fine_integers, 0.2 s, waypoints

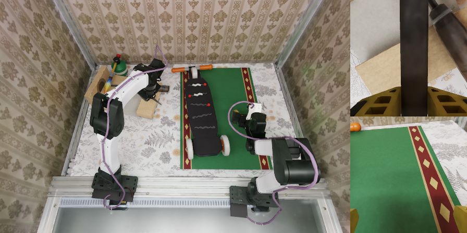R 377 -287 82, 90 -2 -43, -2 -100 -1, 93. L 420 211 118, 26 23 -94, 82 -57 9, 21. Camera -149 -9 938, 48 7 -87, 10 -99 -3
37684,-28708,8168,26547,-374,16732,9300,42040,21080,11815,-26580,-14128,-5333,2083

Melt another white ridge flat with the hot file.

37700,-28717,8199,26540,-390,16748,9300,45418,28004,12186,-23797,-17540,-7503,0
